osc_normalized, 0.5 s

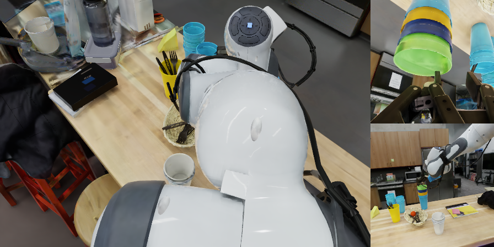R 361 -539 264, 37 -56 -75, 79 61 -6, 39. Camera -12 23 813, 46 -42 -78, -69 -73 -1

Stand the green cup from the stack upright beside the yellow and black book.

[0.063, -0.072, -0.157, 0.000, 0.000, 0.000, 0.12]
